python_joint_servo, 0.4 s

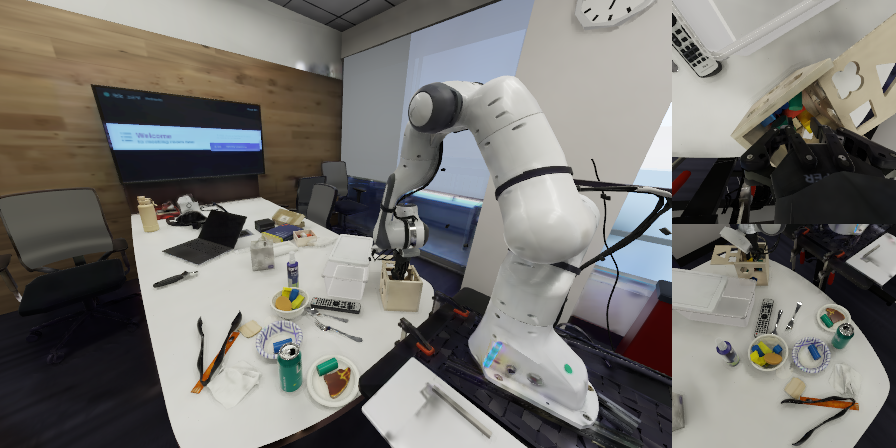R joints -3 34 -14 -143 29 178 127, 409 -195 102, 3 -11 -99, 16 -98 12, 38. Camera -32 574 650, 70 -63 -34, -66 -75 2
arm.servo_j([-0.046, 0.597, -0.238, -2.491, 0.506, 3.115, 2.209])
arm.gripper.move(0.038)

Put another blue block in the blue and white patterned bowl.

arm.servo_j([0.279, 0.356, -0.562, -2.584, 0.384, 2.909, 2.265])
